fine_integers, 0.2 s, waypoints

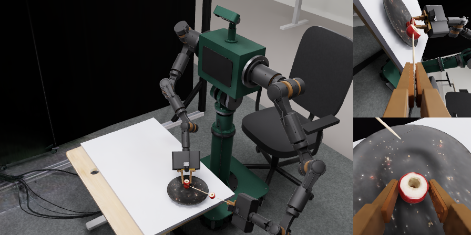R 421 222 44, 38 60 -70, 85 -53 1, 31. L 374 488 95, -3 -94 -34, -46 -29 84, 1. Camera 1208 1303 1343, -46 -68 -56, -83 56 0
42140,22217,4385,-22665,-12701,-9583,3051,37373,48820,9528,18647,-4740,2937,112

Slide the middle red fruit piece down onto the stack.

42141,21999,4192,-22676,-12709,-9582,2642,37153,48901,9564,18802,-5890,3854,0
